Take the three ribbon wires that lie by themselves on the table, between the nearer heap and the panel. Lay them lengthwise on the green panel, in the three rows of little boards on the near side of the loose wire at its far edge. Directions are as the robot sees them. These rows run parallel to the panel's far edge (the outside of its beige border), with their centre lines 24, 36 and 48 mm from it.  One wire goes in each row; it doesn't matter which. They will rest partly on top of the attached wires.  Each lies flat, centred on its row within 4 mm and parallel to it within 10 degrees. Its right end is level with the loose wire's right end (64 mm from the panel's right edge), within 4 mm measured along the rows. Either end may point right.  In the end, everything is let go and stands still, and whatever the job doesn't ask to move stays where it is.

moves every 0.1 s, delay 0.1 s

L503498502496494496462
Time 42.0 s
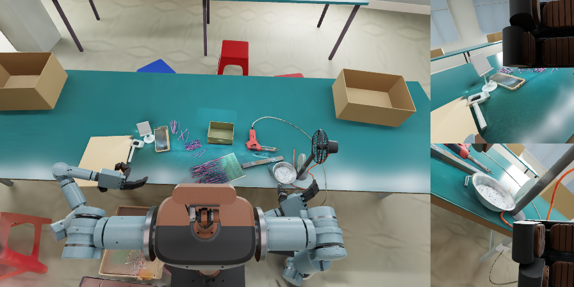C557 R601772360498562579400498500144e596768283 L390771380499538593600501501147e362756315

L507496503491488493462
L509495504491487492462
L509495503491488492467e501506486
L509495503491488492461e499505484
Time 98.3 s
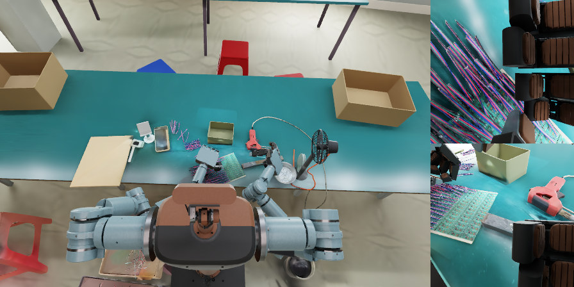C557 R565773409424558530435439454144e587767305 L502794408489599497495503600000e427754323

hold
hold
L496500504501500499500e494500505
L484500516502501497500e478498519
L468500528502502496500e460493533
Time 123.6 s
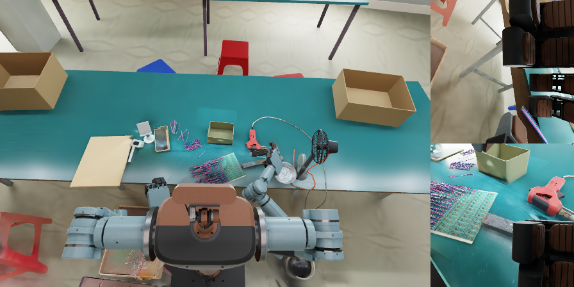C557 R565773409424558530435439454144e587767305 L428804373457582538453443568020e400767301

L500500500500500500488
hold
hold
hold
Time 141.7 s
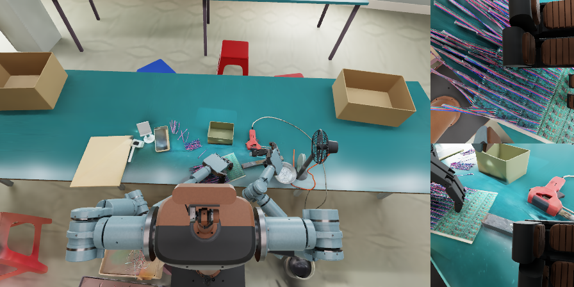C557 R565773409424558530435439454144e587767305 L514795386487594469530533589106e425756320

L500501500
L500502500
L500502500
L500502500
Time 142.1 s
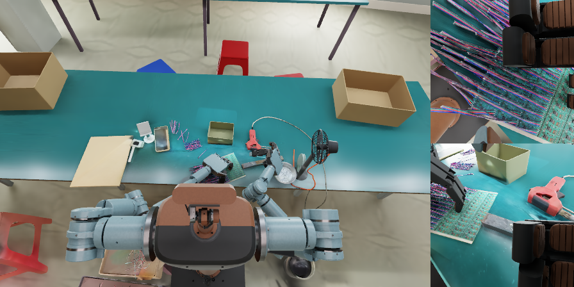C557 R565773409424558530435439454144e587767305 L514795386487594470530533590106e425756320

L500502500
hold
L500502500
L500500500
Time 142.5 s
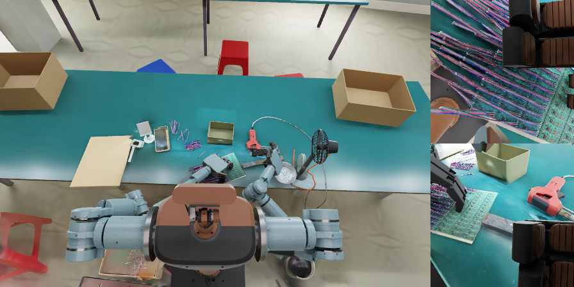C557 R565773409424558530435439454144e587767305 L514796386487595470530533590106e425756320

L500500500
hold
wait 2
L500499500
L499499501
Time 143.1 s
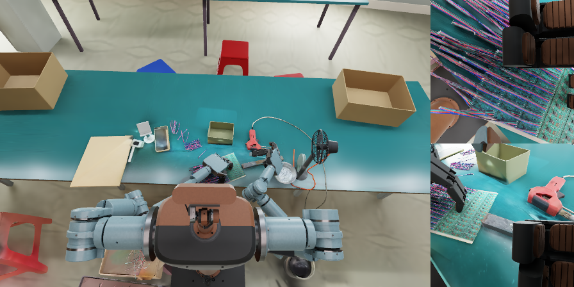C557 R565773409424558530435439454144e587767305 L514796386487594470530533590106e425756320

L499500503
L499500503
L499500502
L499500502
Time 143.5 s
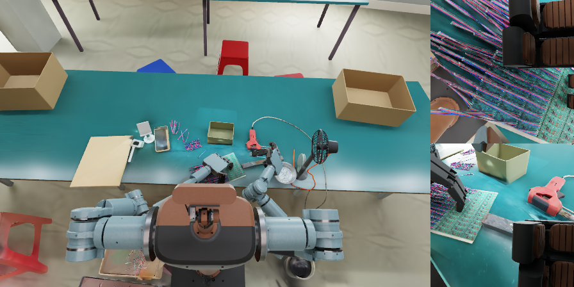C557 R565773409424558530435439454144e587767305 L514795387487594470530533589106e425756321

L498500503
L498500503e495498507
L499500502
L498500503
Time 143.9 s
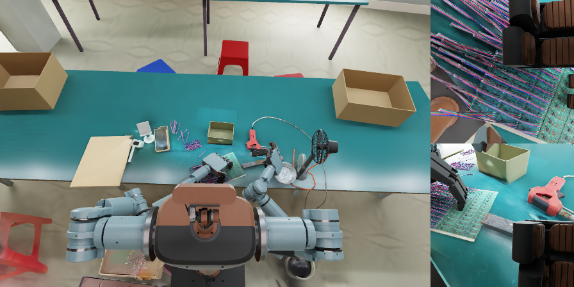C557 R565773409424558530435439454144e587767305 L514795388487594469530533589106e424756323

hold
L499500502
L499500502
L499500502
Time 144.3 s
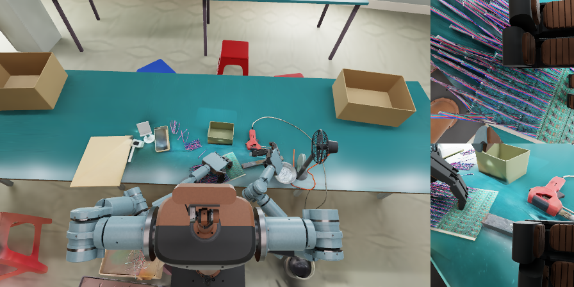C557 R565773409424558530435439454144e587767305 L513795388487594469530533589106e424756323

L499500502
L499500502
hold
Le496498505
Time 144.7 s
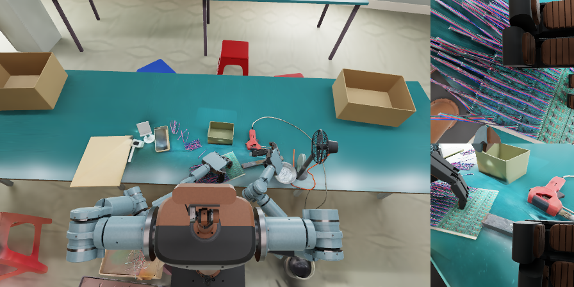C557 R565773409424558530435439454144e587767305 L513796389487594470530533589106e423755324

Le496499505
L499500502
hold
hold
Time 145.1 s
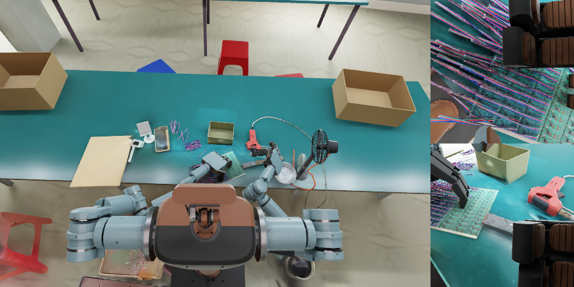C557 R565773409424558530435439454144e587767305 L513796390487594470530533590106e423755325

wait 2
L500500499
L500500498
L501500498
L501500498
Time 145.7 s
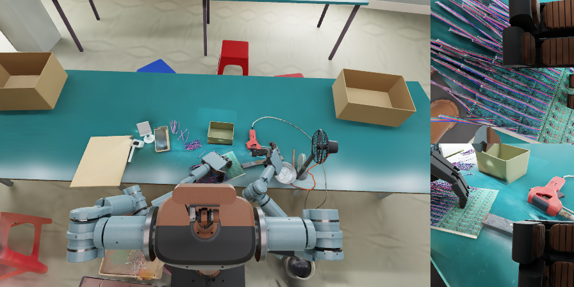C557 R565773409424558530435439454144e587767305 L513795389487594470530533590106e422755325

L501500497
L501500497
L501500498
L501500498
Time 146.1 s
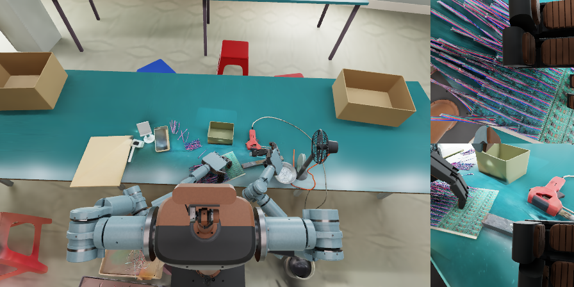C557 R565773409424558530435439454144e587767305 L513796389487595470530533590107e423755324

L501500497
L502500497
L502500498
L501500498
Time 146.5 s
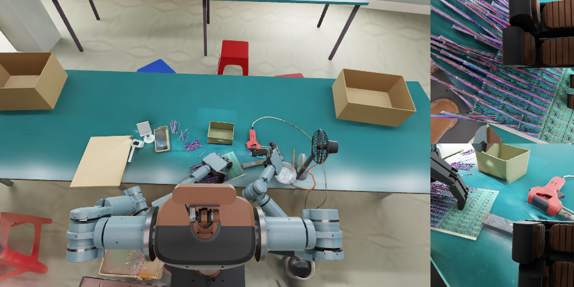C557 R565773409424558530435439454144e587767305 L513796388487595470530532590107e423755324

hold
Le497499504
Le497499504
hold
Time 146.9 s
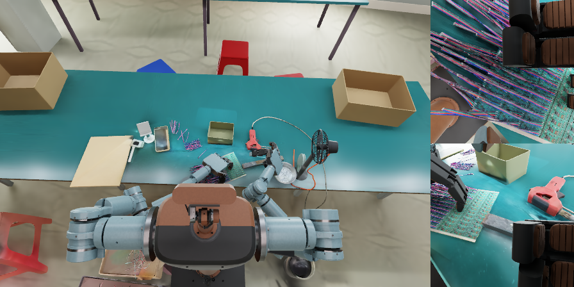C557 R565773409424558530435439454144e587767305 L514796387487594470530533590107e423755324

hold
hold
hold
L500500499
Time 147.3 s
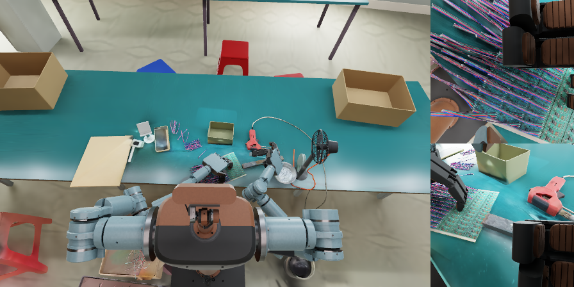C557 R565773409424558530435439454144e587767305 L514796387487594470530533590107e423755324

L499500498
L499501498
L499501498
L499500498
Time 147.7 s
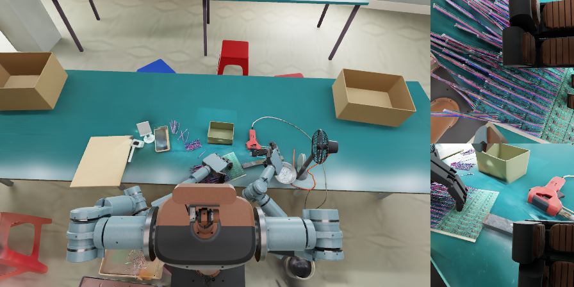C557 R565773409424558530435439454144e587767305 L513796387487594470530533590108e422755324

hold
hold
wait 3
L500500498
L500500497
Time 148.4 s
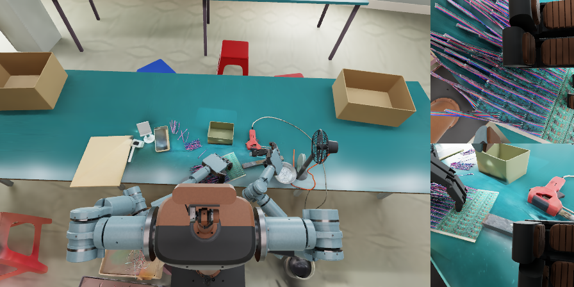C557 R565773409424558530435439454144e587767305 L513796386487594470530533590108e422756324

L499501498
L499500499
L500500498
L500500498
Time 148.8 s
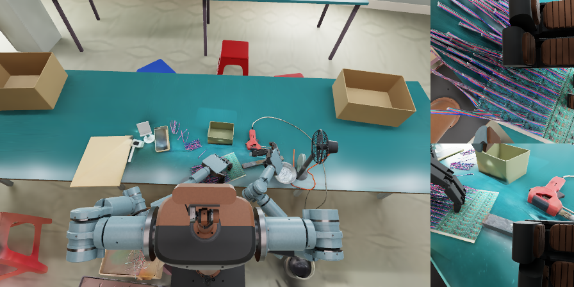C557 R565773409424558530435439454144e587767305 L513796385487595470530533590108e421756323

hold
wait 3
L500499500
L500498500
L500498500
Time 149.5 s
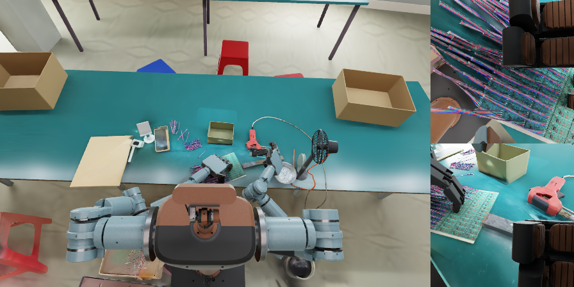C557 R565773409424558530435439454144e587767305 L513796385487594470530533590108e421756323

L500497500
hold
hold
hold
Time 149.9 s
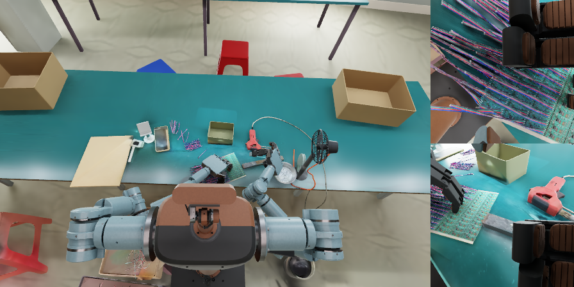C557 R565773409424558530435439454144e587767305 L513795384487594469530533589108e421756323

hold
L500499501
L500499502
L500499503
L500499503
L500500502
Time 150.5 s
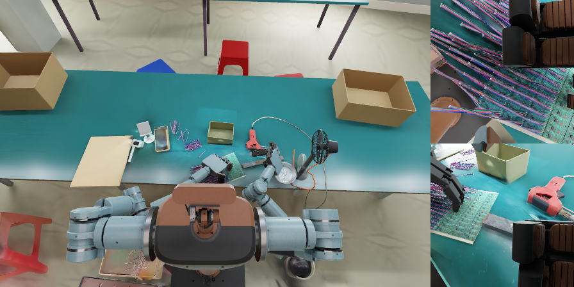C557 R565773409424558530435439454144e587767305 L513795385487594469530533590108e421756324

L500500502
L500500502
L500500502
L499500502
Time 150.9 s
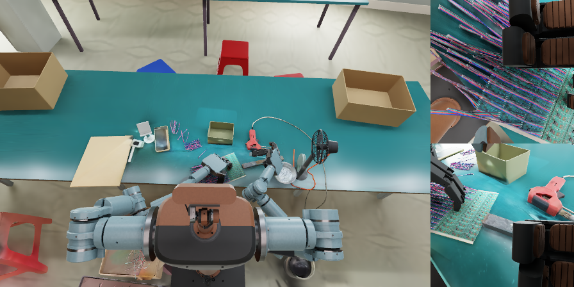C557 R565773409424558530435439454144e587767305 L513795386487594469530533590108e421756325

L499500502
L500499502
L500500503
hold
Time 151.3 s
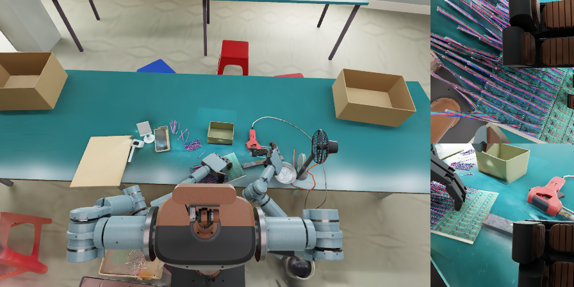C557 R565773409424558530435439454144e587767305 L513795387487594469530533589108e421755325

hold
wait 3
L499500501
L499500502
L499499502
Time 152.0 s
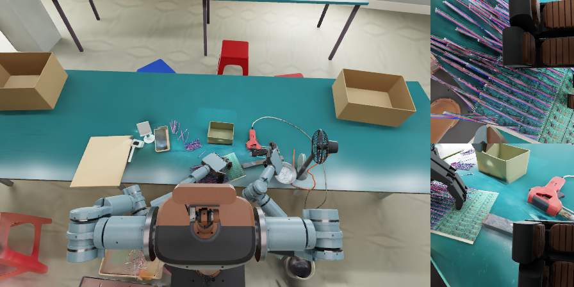C557 R565773409424558530435439454144e587767305 L513795387487594469530533589108e421755325

L499500502
L499500502
L499500502
L499500503
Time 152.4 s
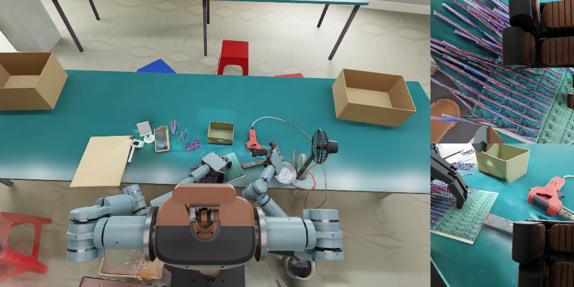C557 R565773409424558530435439454144e587767305 L512795388487594469530533589108e421755326

L499500503
hold
L499500501
L499500502
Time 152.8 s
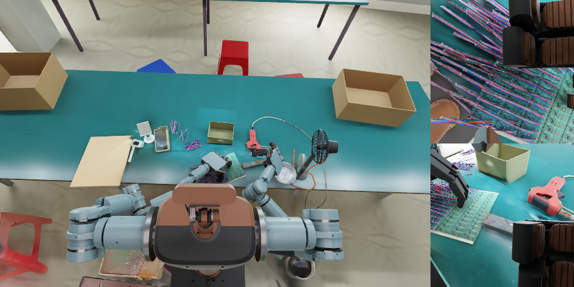C557 R565773409424558530435439454144e587767305 L512795389487594469530533589108e421755326

L499500502
L499500502
Le496498505
Le496498505
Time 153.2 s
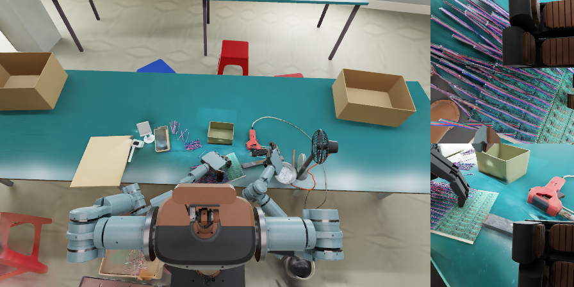C557 R565773409424558530435439454144e587767305 L512795390488594469530533589108e421754327

hold
hold
hold
hold
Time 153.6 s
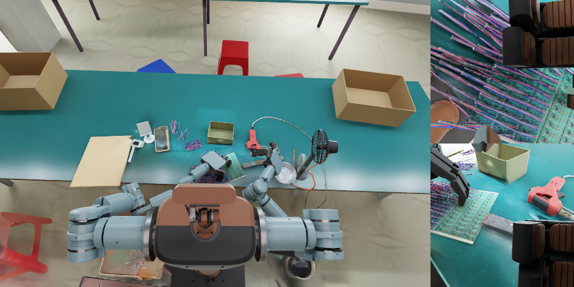C557 R565773409424558530435439454144e587767305 L512795390487594470530533590108e420754328

hold
L500500499
L501499498
L501493498
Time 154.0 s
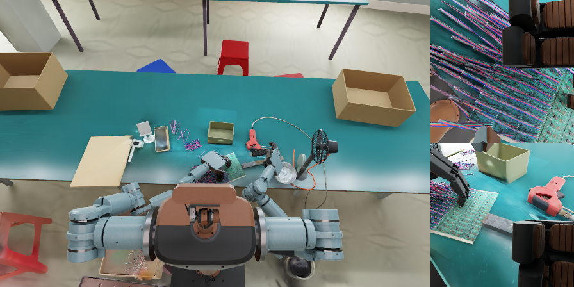C557 R565773409424558530435439454144e587767305 L512795390487594469530533590108e420754328

L500488499
L505482502
L510477504
L507485502
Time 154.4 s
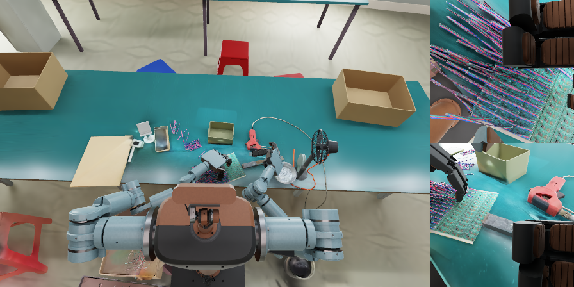C557 R565773409424558530435439454144e587767305 L513788390487594469529534589108e421752330

L502496500
hold
hold
hold
L496500505501499500461
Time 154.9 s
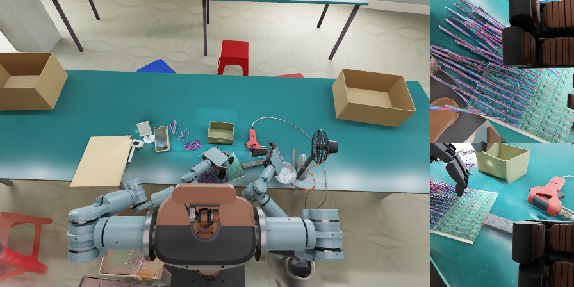C557 R565773409424558530435439454144e587767305 L514786391487594470530533590108e421751332

L492500509501498500461
L490501510501497500500
L491501510502497500500
L491501510
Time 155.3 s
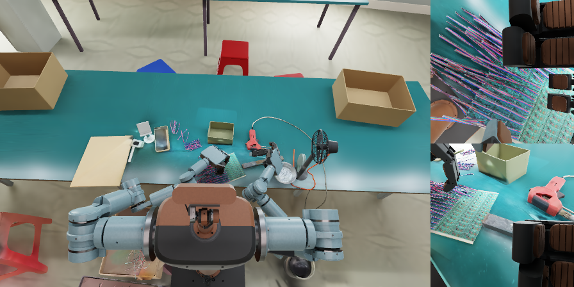C557 R565773409424558530435439454144e587767305 L510786395488595472526531591067e420751332

L491501510501498500500
L491501510501497500500
L494501506
L494501507501498500472
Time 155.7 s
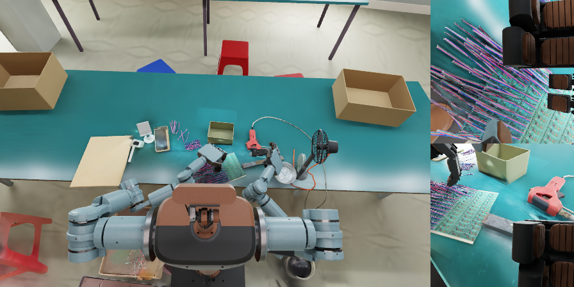C557 R565773409424558530435439454144e587767305 L507787398489595472524530592067e419752332

L492501510502497500473
L491501510502496500500
L491502510502496500500
L491502510502497500500
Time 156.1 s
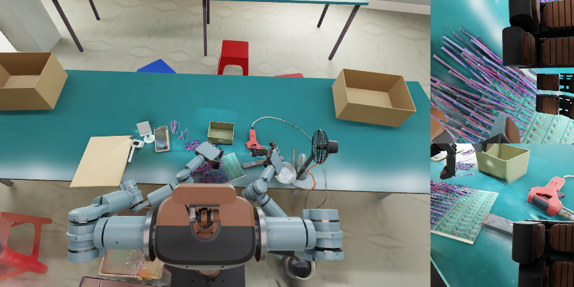C557 R565773409424558530435439454144e587767305 L504787402490596475520527594038e418752331

L490502510502497500500
L494501506
L494501506501497501485
L492502509502496500485
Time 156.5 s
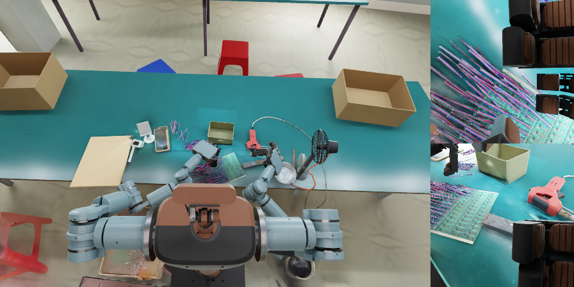C557 R565773409424558530435439454144e587767305 L500787407491597477515524596029e418753330

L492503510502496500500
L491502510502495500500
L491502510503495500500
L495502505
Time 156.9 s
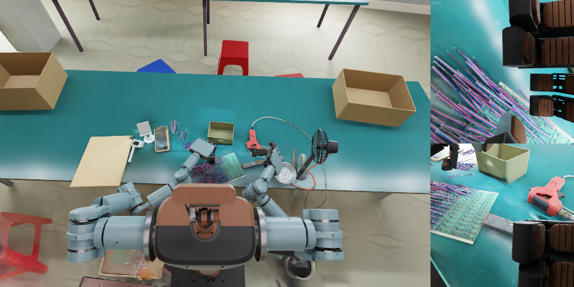C557 R565773409424558530435439454144e587767305 L497788411493598480509521597023e418754329

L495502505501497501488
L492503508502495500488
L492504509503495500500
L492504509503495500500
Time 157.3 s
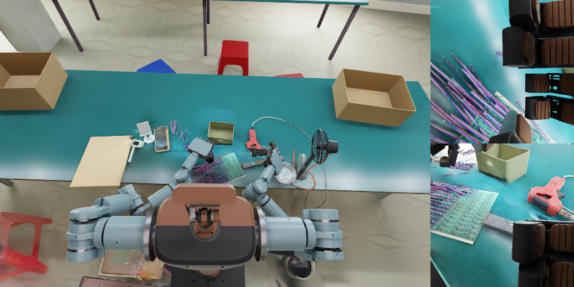C557 R565773409424558530435439454144e587767305 L494789414494598482502518598009e419755327

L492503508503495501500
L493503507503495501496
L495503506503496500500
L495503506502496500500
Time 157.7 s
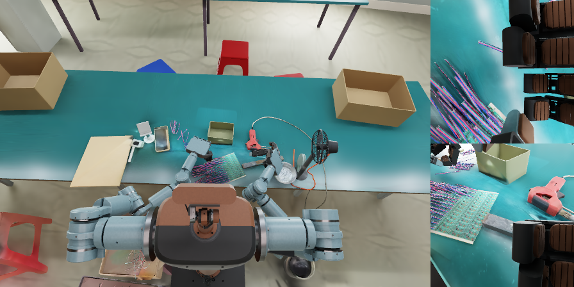C557 R565773409424558530435439454144e587767305 L491790417495599487494513599004e420755326

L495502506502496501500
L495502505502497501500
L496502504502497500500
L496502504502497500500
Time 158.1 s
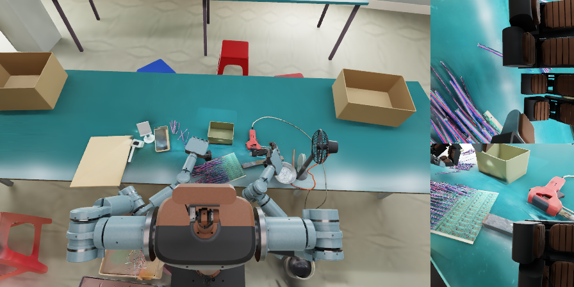C557 R565773409424558530435439454144e587767305 L489792419496599489489511599004e421755326

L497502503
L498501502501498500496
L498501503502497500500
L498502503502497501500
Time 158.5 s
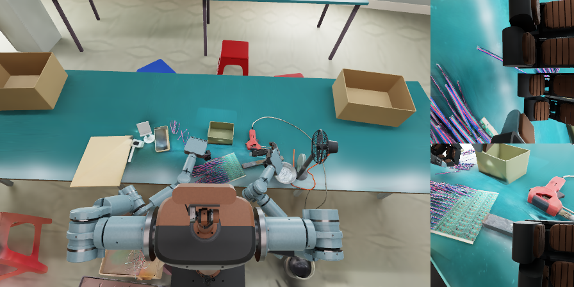C557 R565773409424558530435439454144e587767305 L487793421496599491485509599001e421755327

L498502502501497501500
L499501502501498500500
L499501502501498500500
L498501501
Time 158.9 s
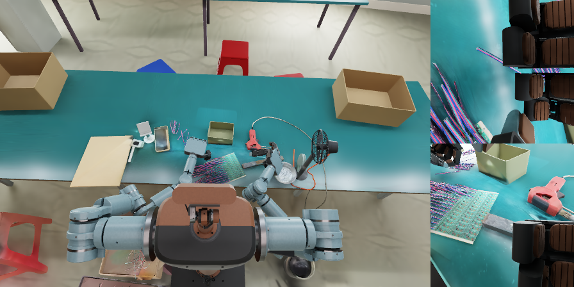C557 R565773409424558530435439454144e587767305 L486794422496600493481507598000e422754327

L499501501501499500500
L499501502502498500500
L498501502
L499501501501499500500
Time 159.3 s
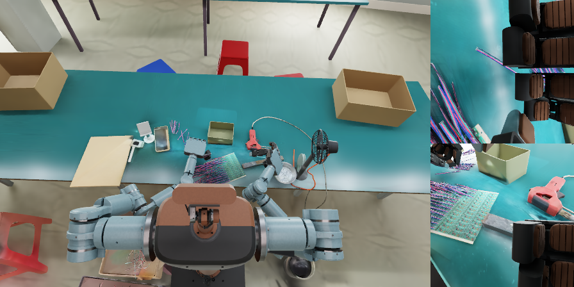C557 R565773409424558530435439454144e587767305 L486794422496600494479505598000e423754327

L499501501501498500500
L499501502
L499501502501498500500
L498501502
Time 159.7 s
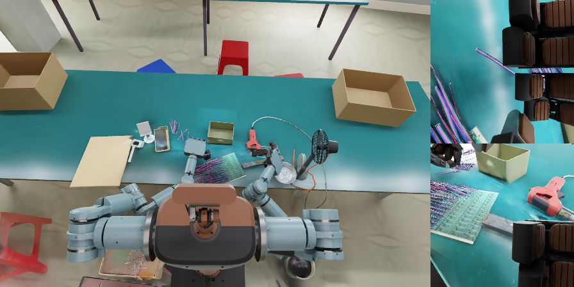C557 R565773409424558530435439454144e587767305 L485795423496600495476504597000e423753328

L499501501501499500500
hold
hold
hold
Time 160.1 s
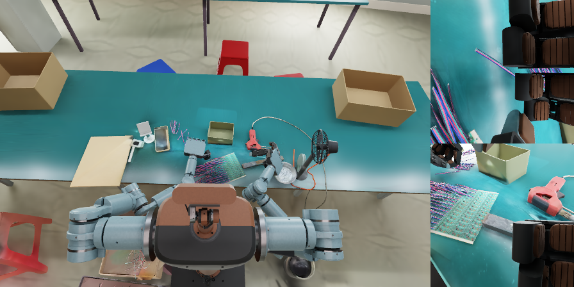C557 R565773409424558530435439454144e587767305 L485795423496600496475503597000e423753328

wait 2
L495501498
L489503495
L488504494
L488504494
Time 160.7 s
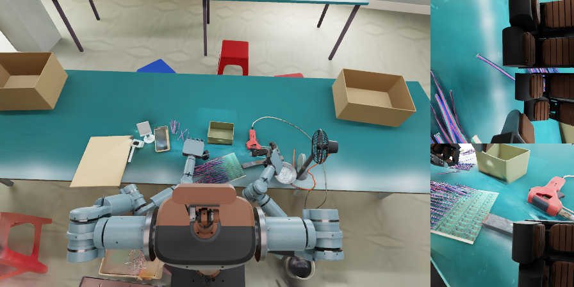C557 R565773409424558530435439454144e587767305 L482795422496600497475502597000e421754327

L489504495
L489504495
L488504495
L488504495
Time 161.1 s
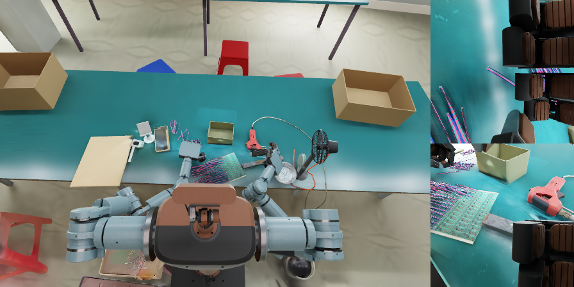C557 R565773409424558530435439454144e587767305 L477796420496600497475502597000e416757325

L488504494
L489504495
L489504495
L488504494
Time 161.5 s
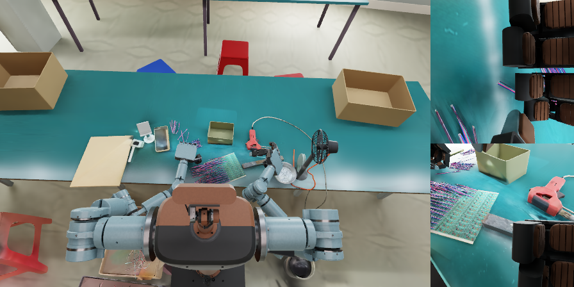C557 R565773409424558530435439454144e587767305 L472798418496600497475502597000e410760322

L487504494
L487504495
L489504495
L495505497
